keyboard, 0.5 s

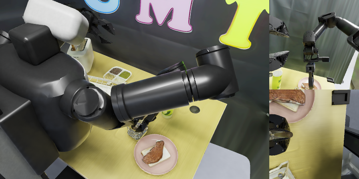R -1 790 558, -42 90 -6, -73 -30 62, 14. L -101 447 787, 73 24 -64, -35 94 -5, 36. Camera 924, 0 69 72, 100 0 0

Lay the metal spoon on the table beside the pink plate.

R> d1 r92 s13 l1 x14
